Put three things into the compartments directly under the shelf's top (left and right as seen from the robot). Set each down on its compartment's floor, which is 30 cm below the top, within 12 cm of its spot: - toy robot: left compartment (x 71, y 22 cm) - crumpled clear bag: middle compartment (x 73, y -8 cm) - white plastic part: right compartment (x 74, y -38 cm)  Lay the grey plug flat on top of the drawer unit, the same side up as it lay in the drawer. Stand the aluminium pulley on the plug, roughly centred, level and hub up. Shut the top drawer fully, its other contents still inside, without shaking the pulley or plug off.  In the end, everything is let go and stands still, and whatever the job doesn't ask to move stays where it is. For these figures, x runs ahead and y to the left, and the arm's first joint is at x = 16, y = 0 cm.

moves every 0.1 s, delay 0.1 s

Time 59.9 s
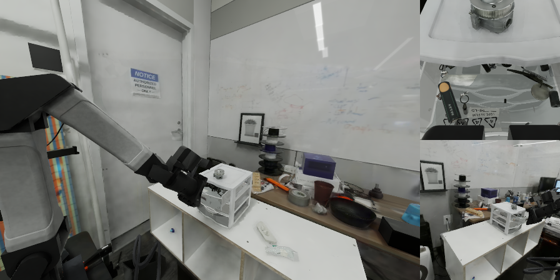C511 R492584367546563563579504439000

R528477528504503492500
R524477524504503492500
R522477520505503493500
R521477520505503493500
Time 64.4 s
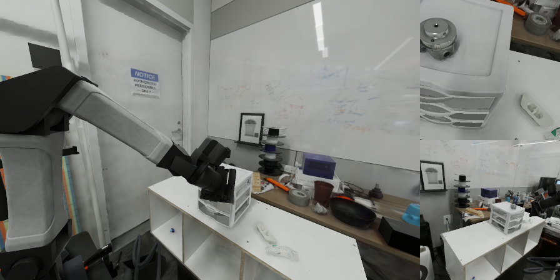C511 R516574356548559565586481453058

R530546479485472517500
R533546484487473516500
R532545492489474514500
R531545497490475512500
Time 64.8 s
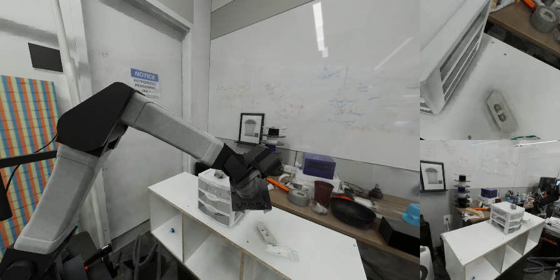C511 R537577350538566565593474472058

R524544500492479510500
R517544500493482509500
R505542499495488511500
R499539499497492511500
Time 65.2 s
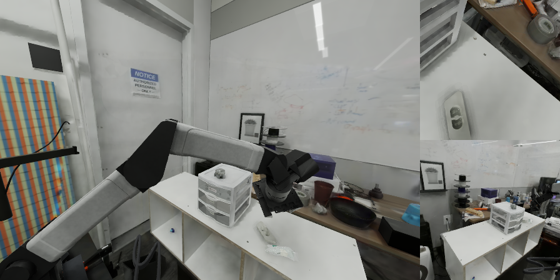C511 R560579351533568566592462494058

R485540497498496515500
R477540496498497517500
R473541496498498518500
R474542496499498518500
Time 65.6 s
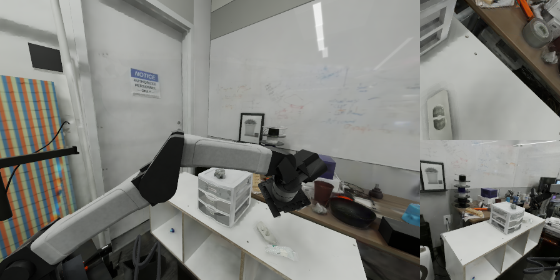C511 R565578352533567566591458498058

R474542496499498518500
R474542496499498518500
R475540496498499517500
R478531496498499514500
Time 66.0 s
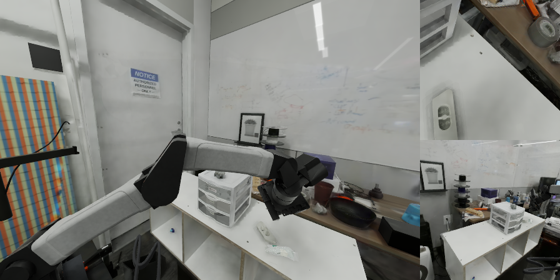C511 R563583352529569567593462499058

R483517497499500510500
R488505499499500506500
R493500499500500503500
R496499499
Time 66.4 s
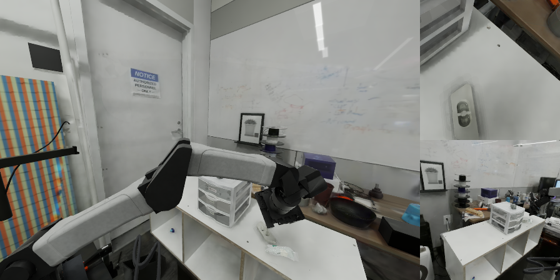C511 R559589351522572566596471500058

R498498500
R500498500
R500498500
R500498500
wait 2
R500497500
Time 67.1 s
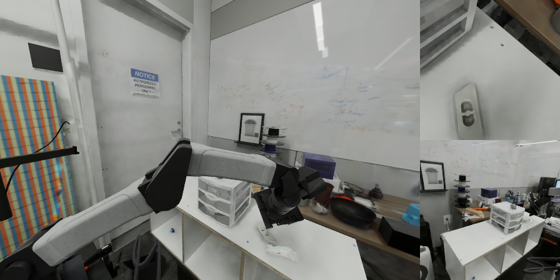C511 R558590351521572566596473500058

R501496500
R502495500
R503492501
R504492501
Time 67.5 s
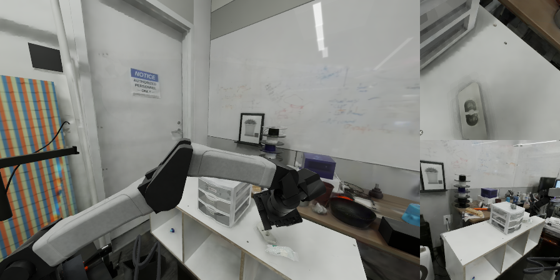C511 R557591351520573566597474500058

R504492500
R504492500
R502500509500498499500
R500508517500497500500
R496518527500495501500
R490533534499493504500
R488542537499493506500
R489547534499493507500
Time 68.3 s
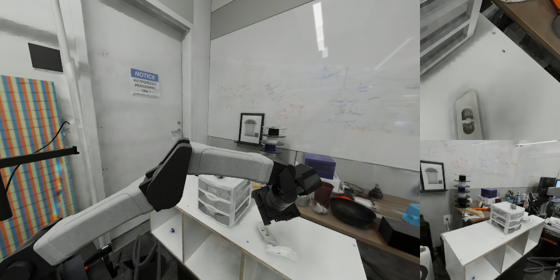C511 R557590355519572567596472503058

R489549519498496508500
R489548506498498509500
R488544500497500509500
R488544499497500509500
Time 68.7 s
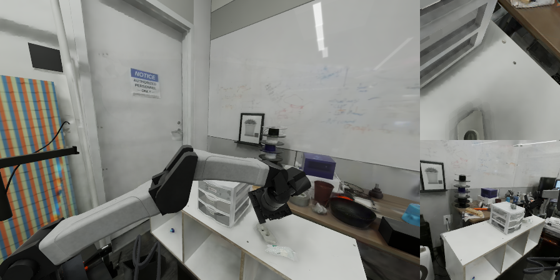C511 R557595362516572568596473507058

R487546499497500510500
R487549498497500510500
R487547499497500510500
R488542499497500509500
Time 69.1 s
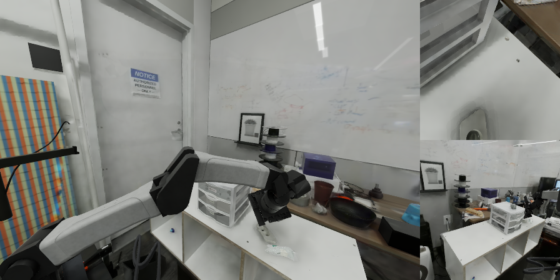C511 R556597362515572567596474507058

R489537499498500508500
R490534499498500508500
R490533499498500507500
R489533500498500507500
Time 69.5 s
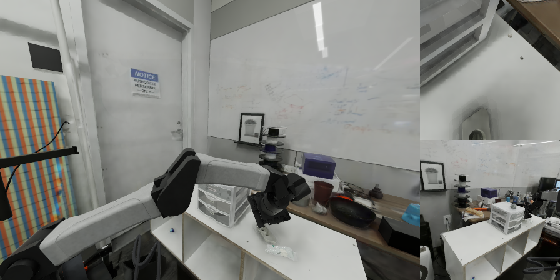C511 R556600362513573567597476507058

R490529499498500507500
R492523498498500506500
R495515499499500504500
R497502500
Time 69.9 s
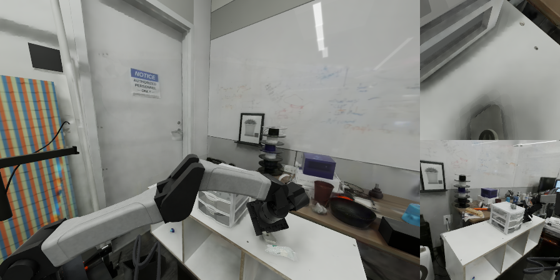C511 R554607362510574566598480508058

R498500499
hold
R499500499499500500460
R499500499499500500460
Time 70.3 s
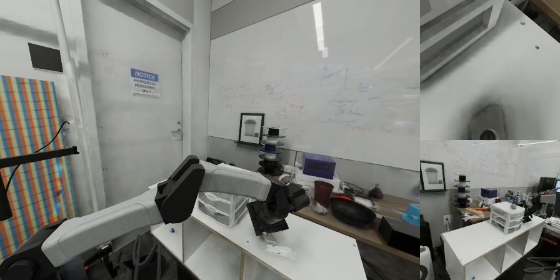C511 R554608362509574566598481507052

R499500500499500500460
R499500499499500500469
R499500500499500500470
R500500500499500500469
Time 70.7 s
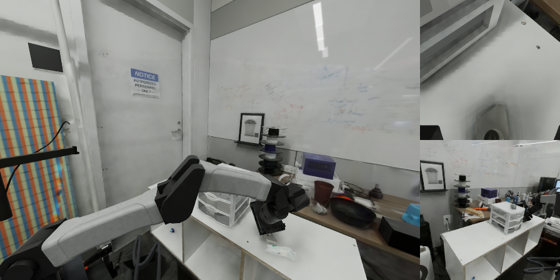C511 R553608362509574566598482508031

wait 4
R504487500500500497490
R508474501501501494490
R512464501502503492490
R517453501503506490490
R521446496505514490490
R527440492508520488490
R523437480511529489490
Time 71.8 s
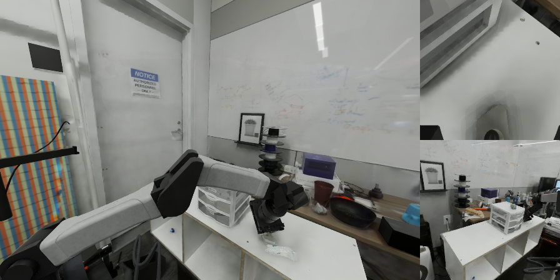C511 R551606360511576564599485501031

R521437470513535489490
R517443461515539490490
R519448456516540489490
R517456453519542490490
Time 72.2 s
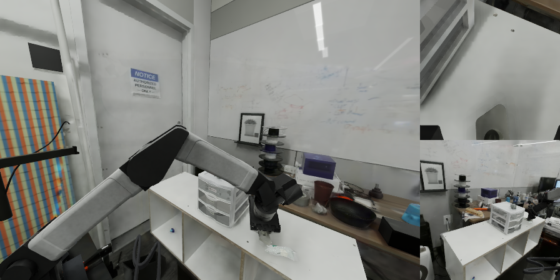C511 R547599353524574563596489475031

R512463452521542491490
R509470454523541493490
R509474455523539493490
R511479459523536493490
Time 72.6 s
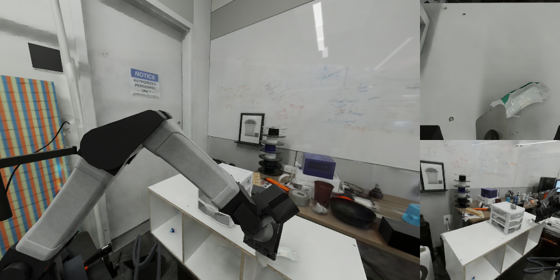C511 R541599337546569556578499437031

R511483463522534493490
R513484469519529493490
R515485474517525493490
R520482479517523491490
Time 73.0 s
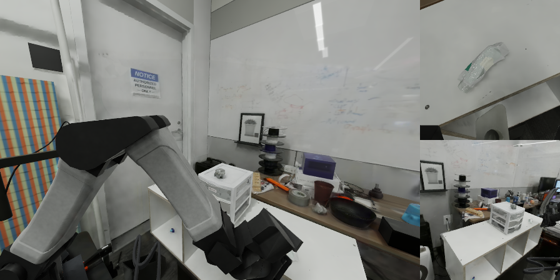C511 R536605325560564548550517415031

R522485481517523490490
R523498480521526492490
R524512479525529494490
R525532483528531497490
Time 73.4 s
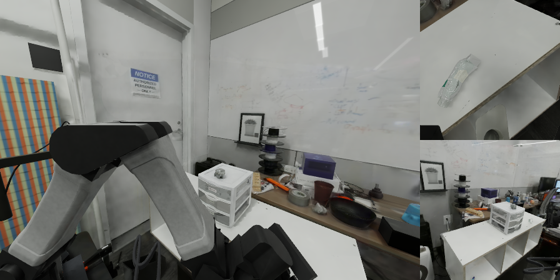C511 R539605319571557542530529409031

R525543488530531498490
R531548500530530498490
R541547507529528496490
R556541516527526493490
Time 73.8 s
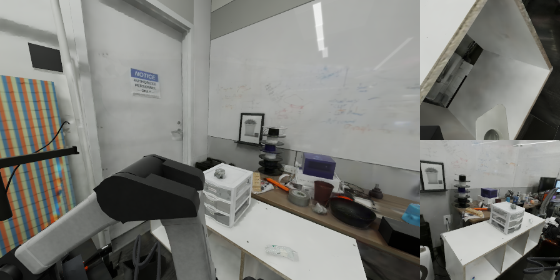C511 R540632316577556531493555417031

R564536526526523491490
R565533535524520491490
R562534537523518492490
R556531533520516494490
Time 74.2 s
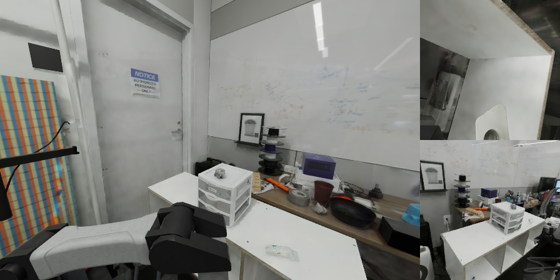C511 R554654325582551525476571434031

R550530529517514496490
R540524523514511498490
R533520519511509499490
R520517513508506501490
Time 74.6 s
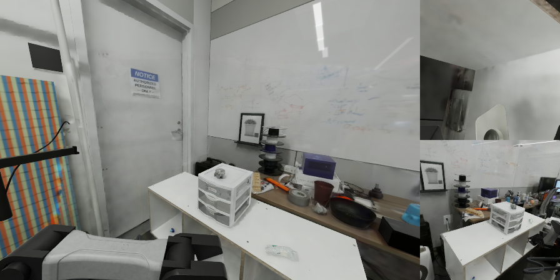C511 R568665335588543523474581447031

R510516509505504503490
R498519503503502506490
R492520500501501508490
R488521499501500509490
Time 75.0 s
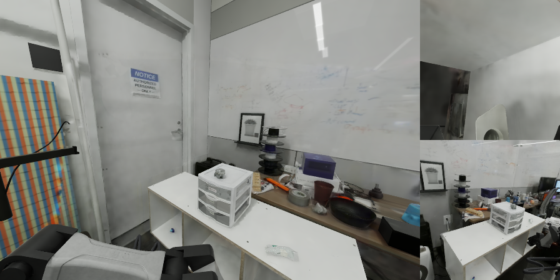C511 R572671338588543521471583452031

R487521499500500509490
R491515499501500506490
R495510500501500503490
R500502500
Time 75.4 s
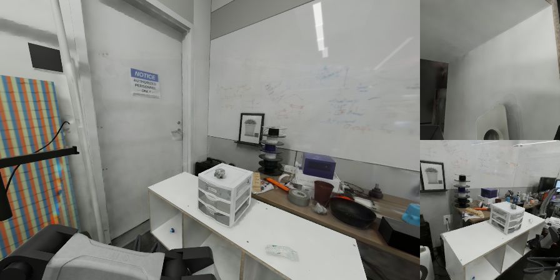C511 R567679338582553520461578452031

R504496501
R505492501501500498517
R505490501501500498517
R505490501501500498516
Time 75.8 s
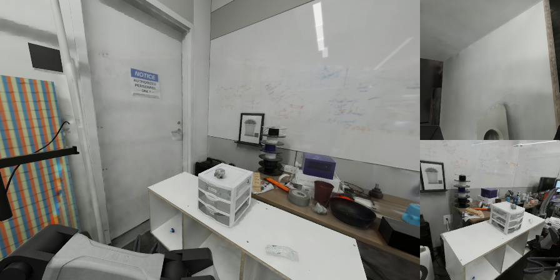C511 R566680338582554520460578452031

R503494500
R502495499
R502495499
R502495500
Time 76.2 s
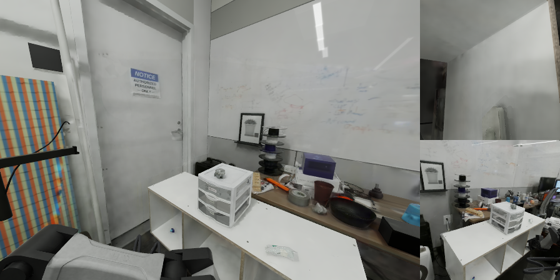C511 R567679338583553520461579453047

R502495500
R502495500
R502495500
R503495500
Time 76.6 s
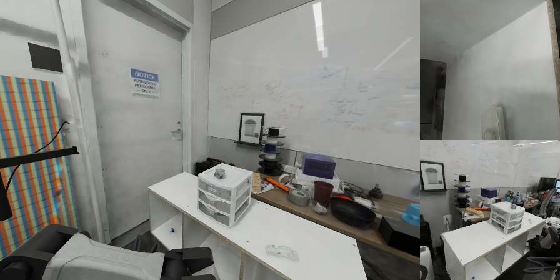C511 R566679338582553520461579453047

R504495500
R504495500
R504495500
R503495500
R503495500
R503496500
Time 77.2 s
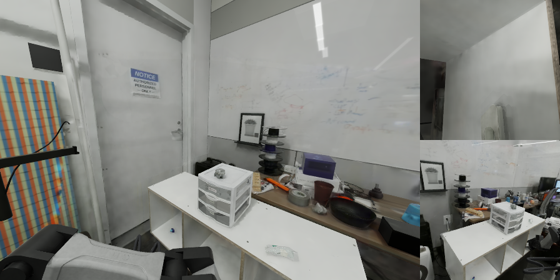C511 R566679338582553520461579453047

R504496500
R504496500
R504496500
R503496500
R504496500
R503496500
R503496501
R503496501
R503496501
R503496500
R503496501
R503496501
R500486500501499496500
R496475498501499493500
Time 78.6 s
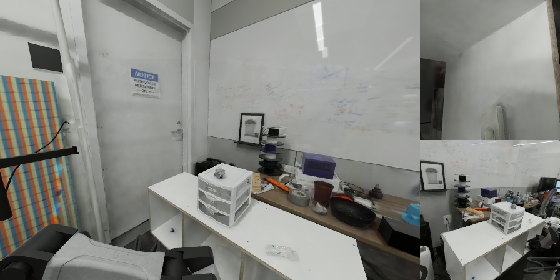C511 R566679338582554520460578452047

R487471495499498494500
R482470494498497494500
R474463487495496497500
R466456479493495500500
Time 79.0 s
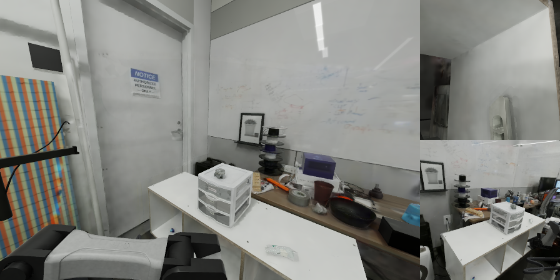C511 R561672337581555520460577450047

R464451475492495502511
R470448476493495501511
R471448478492495502506
R464452480492494505500
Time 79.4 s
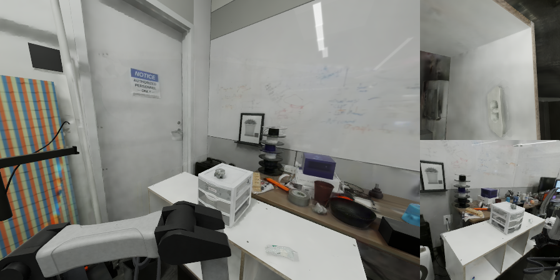C511 R551659329576562517456570443059

R456449480490493509500
R449448478488493513500
R452445482487492513500
R457446487486492513500
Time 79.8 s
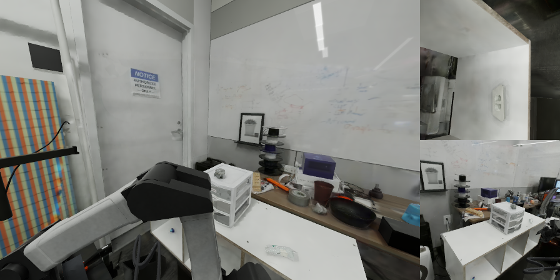C511 R542637323573567514456562435056

R465458494486492512500
R467472498486493513500
R465488501484493516500
R463496506482492520500
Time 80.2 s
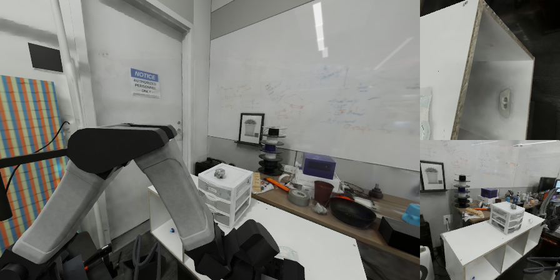C511 R538610320572569511461552424056

R471492515477488522500
R482481520472485521500
R498472530470481518500
R505470537469479516500
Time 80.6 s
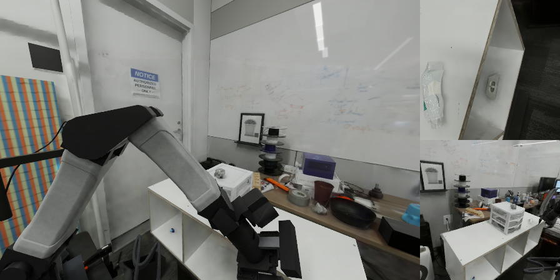C511 R534604326560580505464533413056

R510480537473482514500
R510501533477485513500
R503526521483491513500
R501535512488495512500
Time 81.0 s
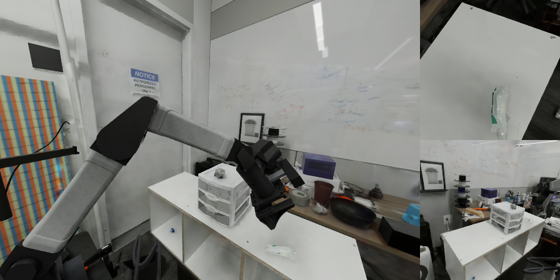C511 R547580344563578502485515402056

R496537502491498510500
R496532498493500508500
R494530497495500507500
R495529499496500506500
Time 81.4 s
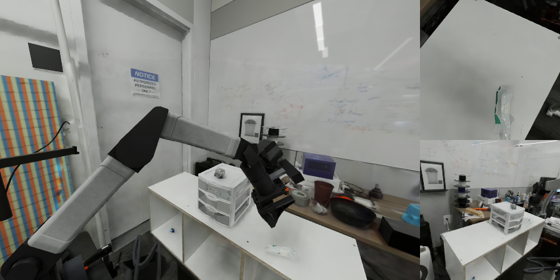C511 R549582348559581499489507401056

R496530499496500505500
R496531499496501505500
R496528500497500505500
R497521501498500504500
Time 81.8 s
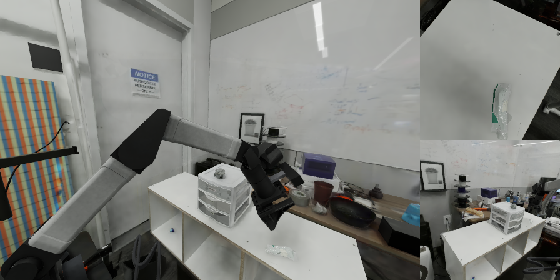C511 R549584347557582497489505401056

R498509501
hold
R502495500
R501495500
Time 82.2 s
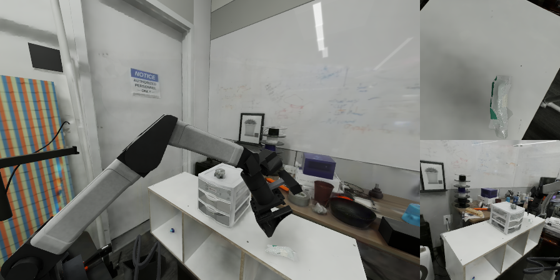C511 R547590347554584496489502401056

R501496500
R501496500
R501496500
R501496500
R501496500
R501496500
R501496500
R501496500
R501496500
R501496500
R501496500
R501497500
R501497501
R511504498500501499500
R520512496500502498500
R531523492500503498500
R534544488499504502500
R529556484498504505500
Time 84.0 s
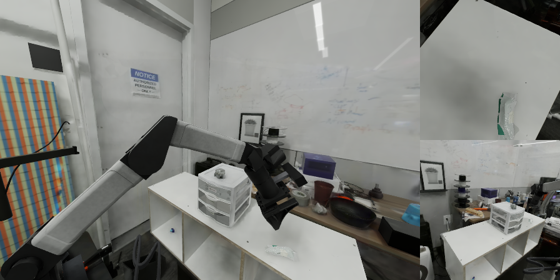C511 R555586349560580497488505401056

R521557483498504506500
R505549486497502508500
R498541493498501507500
R494537495498500507500
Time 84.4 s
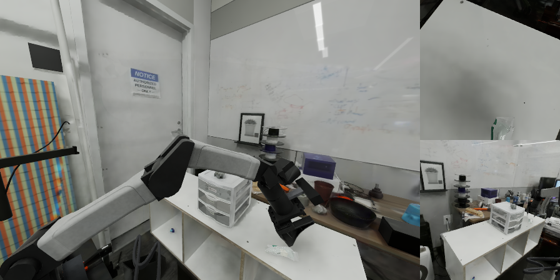C511 R563596345559581495484505401056

R491538496497500508500
R491540496497500508500
R489542496497500509500
R489538494497500508500
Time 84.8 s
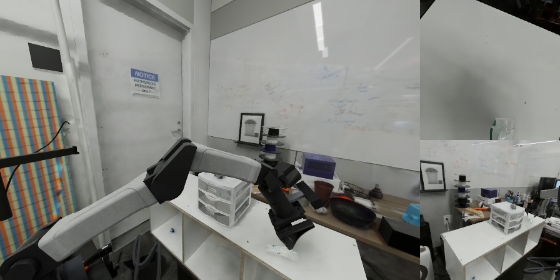C511 R563599345558582494484504401056

R491533494498500507500
R492528495498500506500
R492528496498500506500
R492528496498500506500
R492528496498500506500
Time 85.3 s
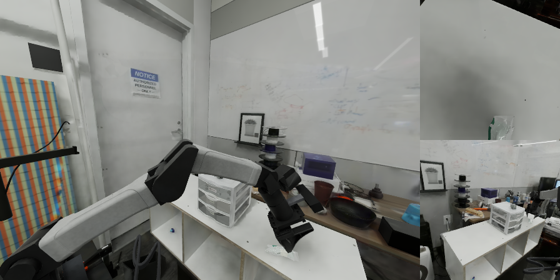C511 R562601345556582494484504401056

R493526496498500505500
R494518497499500504500
R497507498
hold
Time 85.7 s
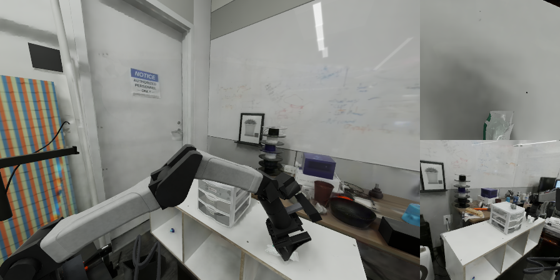C511 R561608344552585493484501401056

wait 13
R500498501
hold
R500499501500500500460
R500499501500500500460
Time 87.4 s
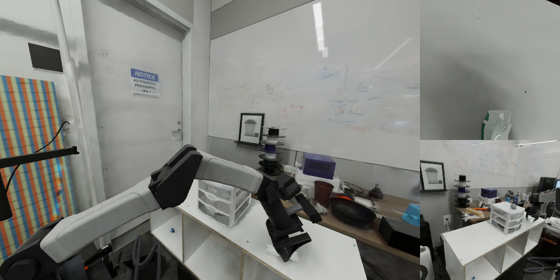C511 R560609343552585492484501401050

R500498501500500500460
R501498501500500499474
R501498501500500499474
R501498501500500499474
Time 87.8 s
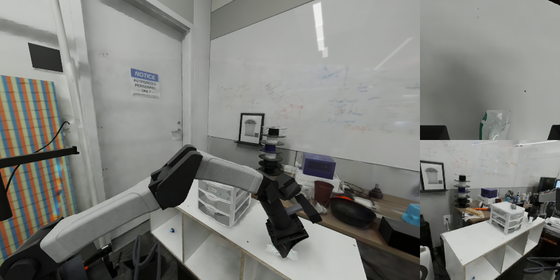C511 R560609343552585492484501401026

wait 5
R504486502501500497490
R507474503502500494490
R509464505506502493490
R510455507509503491490
R506455510516507491490
R499462511522510492490
R484471507531516496490
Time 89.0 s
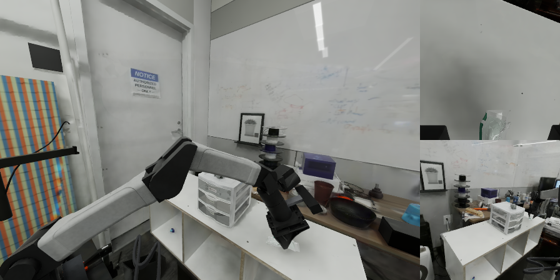C511 R560600344555583495481507402026

R472477503538521500490
R462482500542524503490
R460481501544525504490
R458486504544525505490
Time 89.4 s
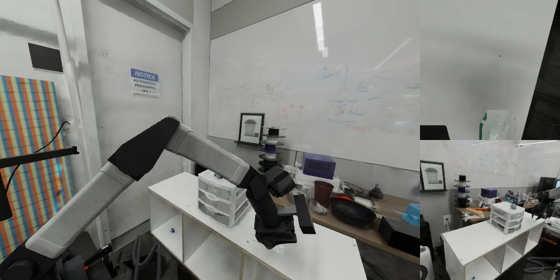C511 R547598341551586506464527411026

R455491508544524507490
R456501511540522509490
R457508512536520511490
R470509515531516509490
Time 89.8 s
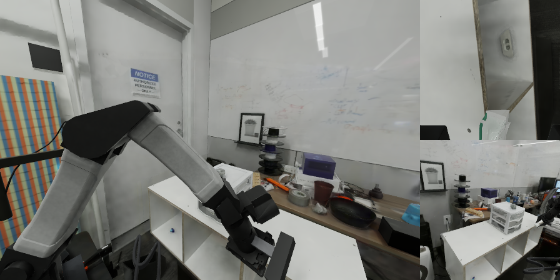C511 R525602338543587526436549441026

R479506516527513507490
R489503521527512505490
R491506525529512505490
R483522533533512511490
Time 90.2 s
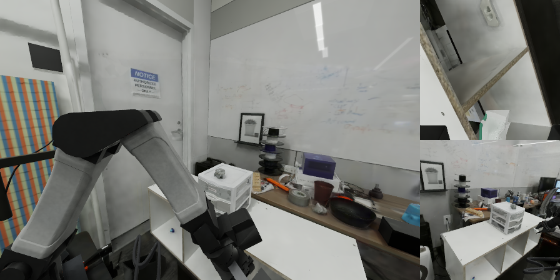C511 R515607342538584540423552463026

R474541540536511518490
R466558546535507524490
R463561550532503526490
R470554556529499521490
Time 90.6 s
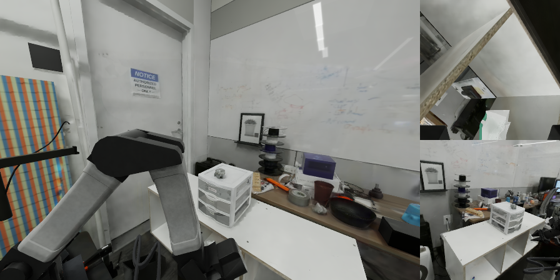C511 R505623350527576559411543486026

R480547558526497516490
R495545561523496508490
R501545563520495503490
R505545564515495495490
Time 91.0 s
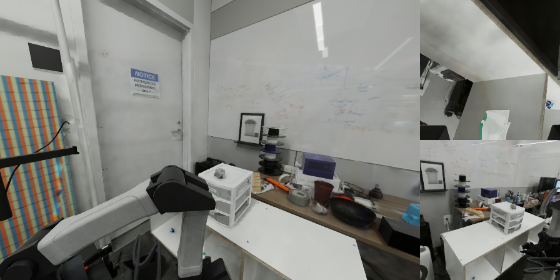C511 R495645367510567574404526489026

R505545564510496489490
R509536557506498479490
R514530550501500471490
R519522535497502467490
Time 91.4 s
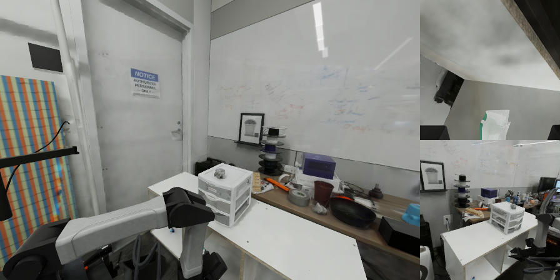C511 R495659385509559580408535484026

R522518524495503465490
R525515513492502462490
R526517507489501459490
R527518502484500455490
